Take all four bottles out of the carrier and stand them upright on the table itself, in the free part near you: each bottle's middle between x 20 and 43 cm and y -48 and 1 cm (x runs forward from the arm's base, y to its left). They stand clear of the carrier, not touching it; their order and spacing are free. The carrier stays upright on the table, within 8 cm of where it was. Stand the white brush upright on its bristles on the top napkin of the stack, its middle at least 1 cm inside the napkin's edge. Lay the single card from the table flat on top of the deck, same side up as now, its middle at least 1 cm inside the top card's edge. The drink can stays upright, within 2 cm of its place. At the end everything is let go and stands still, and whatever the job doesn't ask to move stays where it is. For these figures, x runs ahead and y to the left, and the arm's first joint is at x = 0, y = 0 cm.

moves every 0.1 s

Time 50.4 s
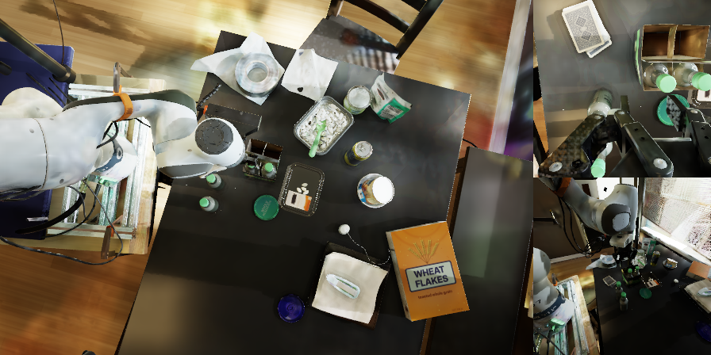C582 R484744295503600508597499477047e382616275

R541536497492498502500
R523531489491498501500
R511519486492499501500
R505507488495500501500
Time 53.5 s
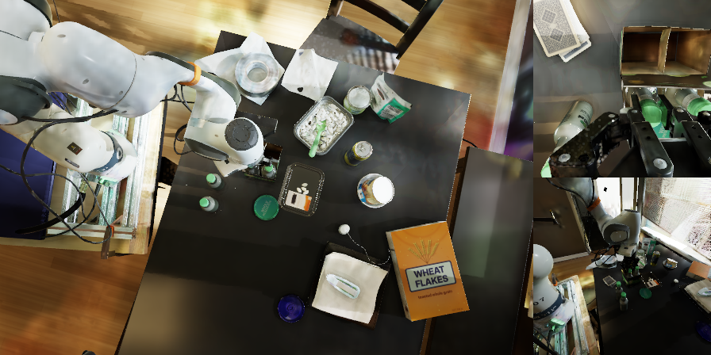C582 R492761296501600502598499479025e406617309

R499506493498501500475
R499506493498500500475
R499506493498500500475
R499506493
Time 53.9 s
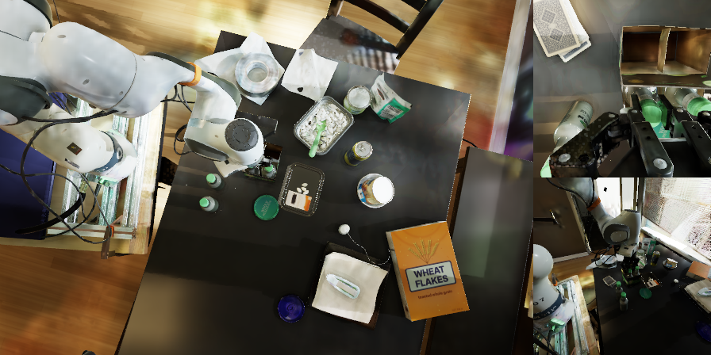C582 R492761295501600502598499479025e406617309

R498506493
R498506494
R498506494
R498505494
R496497499498500501490
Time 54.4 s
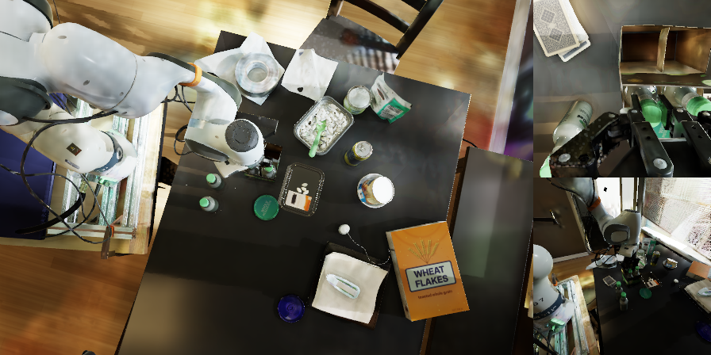C582 R492761295501600502598499479025e406616308

R494488503499500502490
R494470504
R495452506
R497431508504502500490
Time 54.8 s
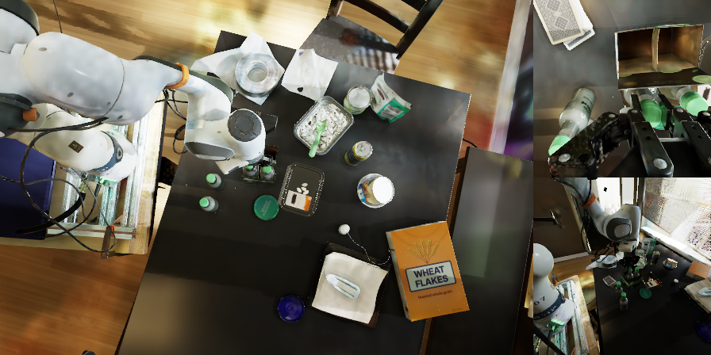C582 R491755294498600495598501481025e401615301

R497416510507503499490
R499407506507503497490
R500402502506503496490
R499410495503503495490e443510451
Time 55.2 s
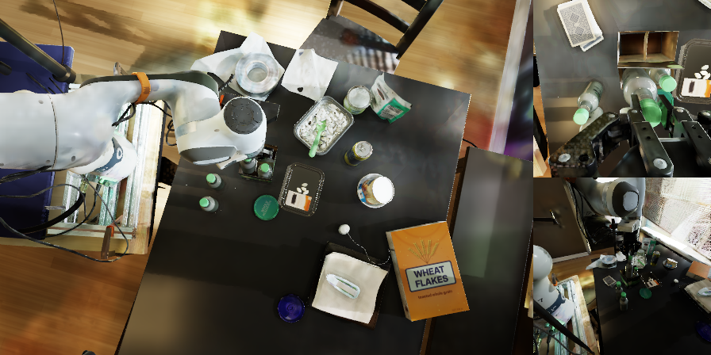C582 R491731295498600501598502480025e385615278

R497422490501502496490e453509468
R490442468498502497490
R485458448497502498490
R479475430497502498490
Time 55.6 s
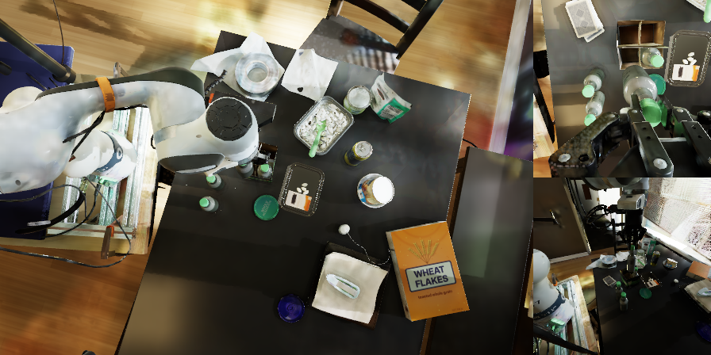C582 R488713286500600501598501479025e373617270

R474485421
R473504422
R473520426e472510491
R478545442e489504497
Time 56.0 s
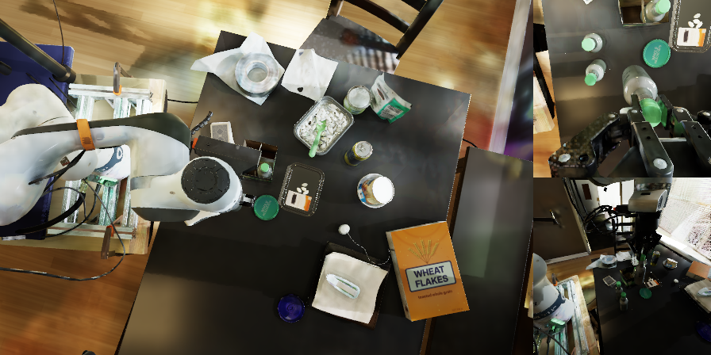C582 R480714262500600501597500477025e364620266

R484563455
R493578470498498498490
R497586480497498499490
R502584488496498500490
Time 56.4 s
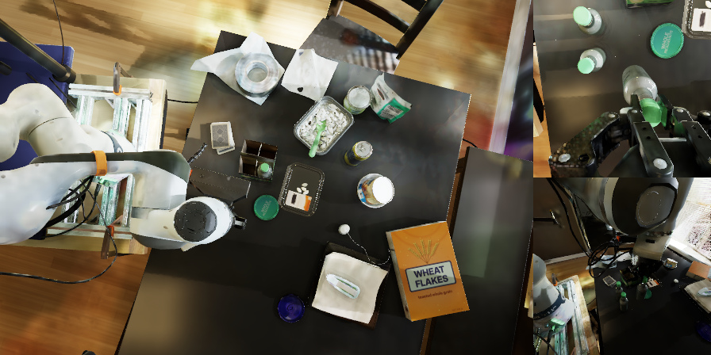C582 R476735252502600505597499477025e367620266

R505579492495498501490e578482531
R507564494494498501490e579484538
R507552493493499501490
R506536491492499501490
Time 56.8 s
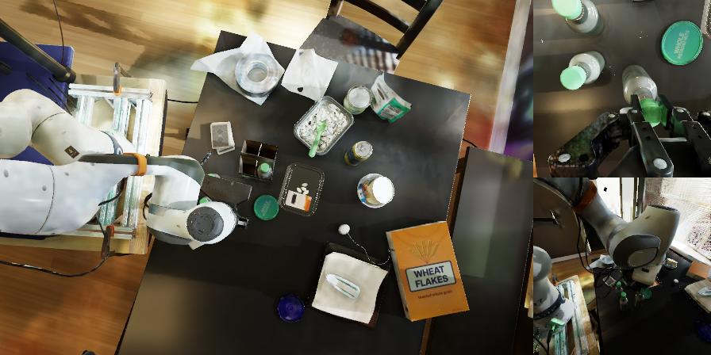C582 R476756252501600505598500478025e385617270

R506524491493499500490
R505516493495499499490
R505514495497500499490
R504510497
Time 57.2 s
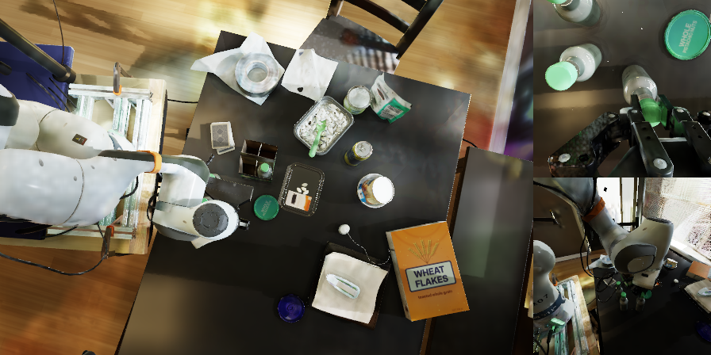C582 R476761250500600501598500479025e393617273

R505506499
R507503501
R507501502
R507501502
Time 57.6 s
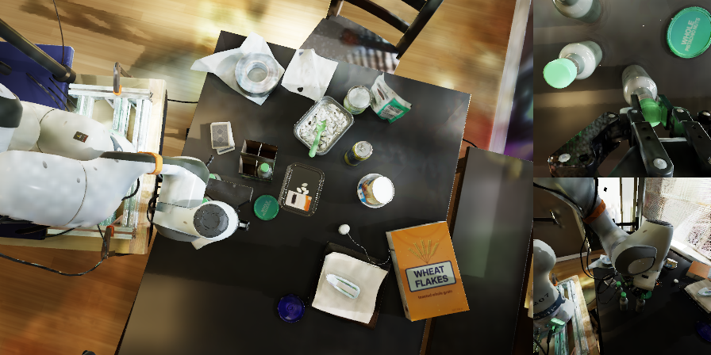C582 R476762250500600501598500479025e394617273

R506501502
R506502502
R504501502
R502501502
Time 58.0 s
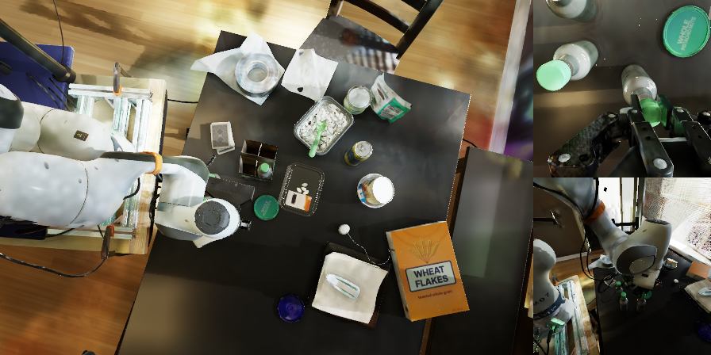C582 R477762250501600499598499479025e394617273

R501501502
R500501502
R500501502
R499501502
R499501502
R499502502500500500521
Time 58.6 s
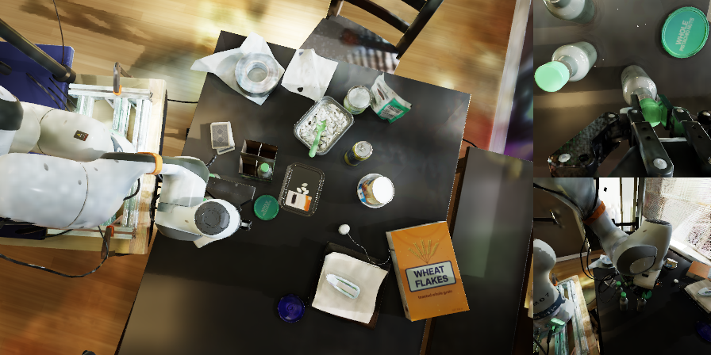C582 R478762250501600499598499478025e394617272

R499502502500500500521
R497489502501500500521
R495486501501500501513
R492479499
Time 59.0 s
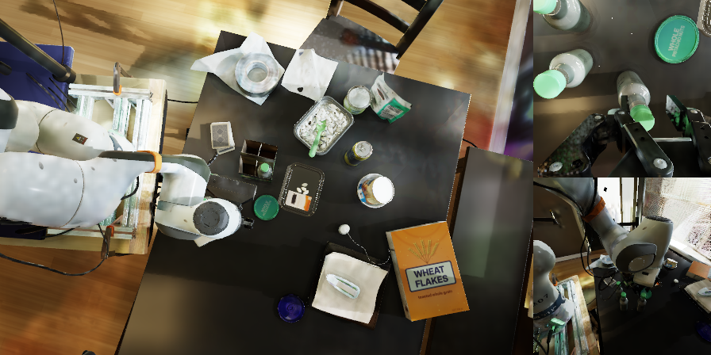C582 R480759252504600502597496477046e392617273

R486479496499499505500
R491468506498498506510
R499457518498498505510
R517460539499499504507
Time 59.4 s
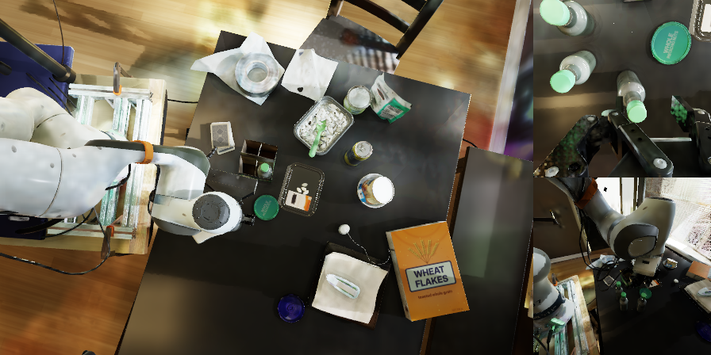C582 R481749255503600501598497479056e386615276

R531466554499500502500
R538481565
R540495572499501504500
R540511571498501505500
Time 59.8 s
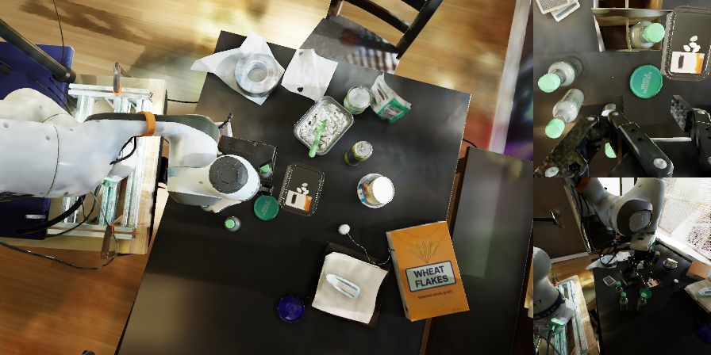C582 R494741277506600505598495479056e388615280

R540522564495501506500
R530535537492500506500
R520543512490499505500
R510538493490498504500e544514569
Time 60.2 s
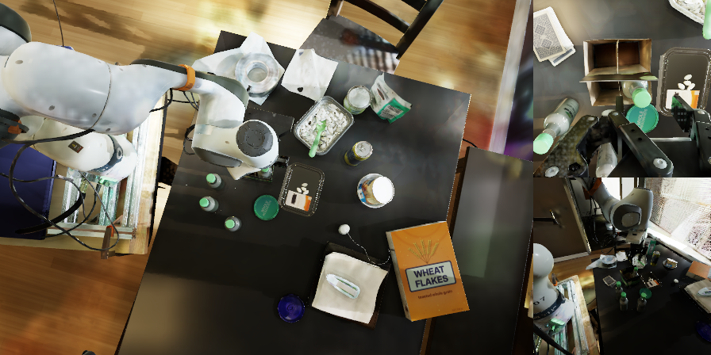C582 R503746294505600505597497477056e401615300

R503528486492498504500e529512541
R499518487495499504500
R498510491499499503500
R498508494
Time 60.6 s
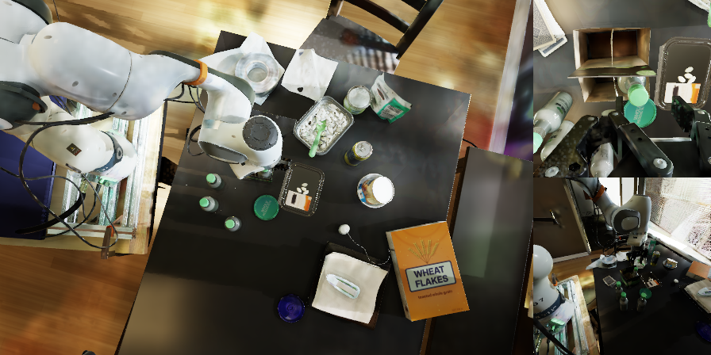C582 R504750291504600500597497478056e406616307

R497508496
R496508498
R497507499
R497505500
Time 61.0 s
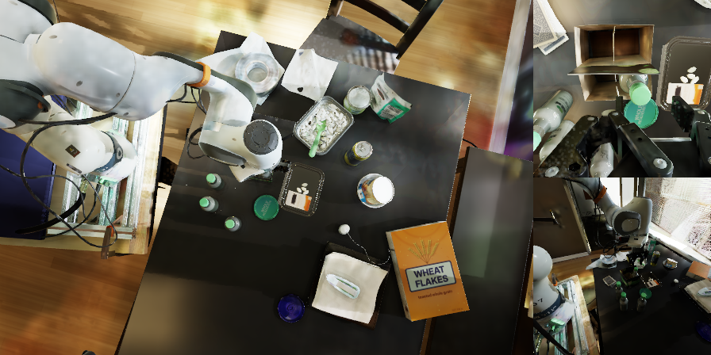C582 R503752291502600501598498479056e407617308

R499503500
hold
hold
hold
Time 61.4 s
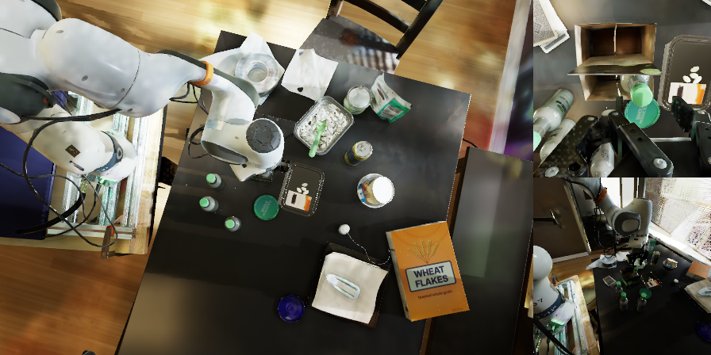C582 R503753291501600500598499479056e409617310

R499498500
hold
hold
hold
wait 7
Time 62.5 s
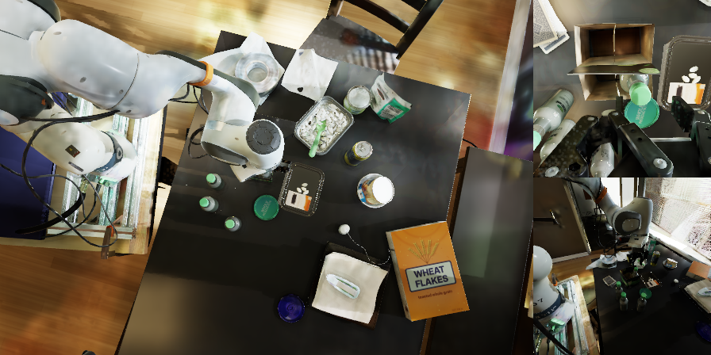C582 R503752291501600500598499478056e408617309

hold
hold
hold
hold
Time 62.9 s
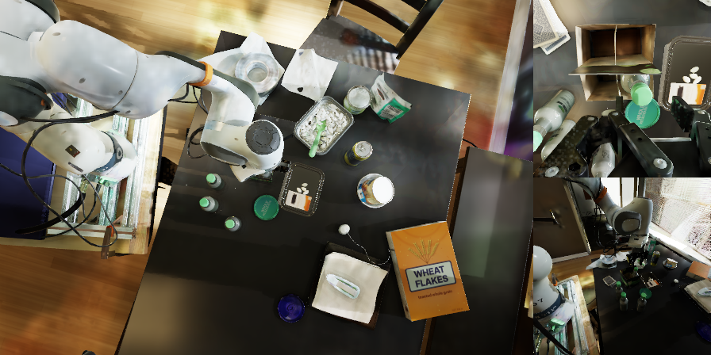C582 R503752291501600501598499478056e408617309

hold
hold
hold
R503506500499500498500
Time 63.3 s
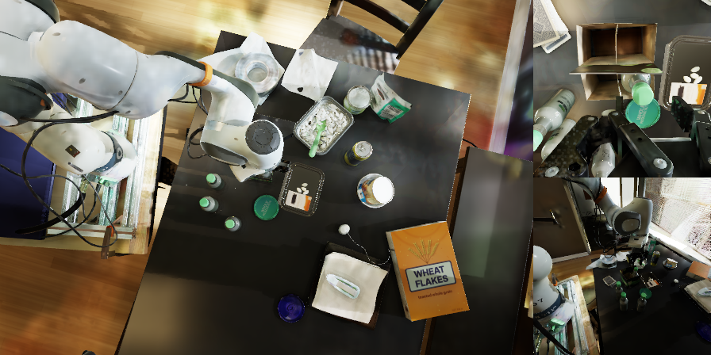C582 R503752291501600500598499479056e408617309

R506513500499500497500
R506520500499500497500
R505527499
R505529496
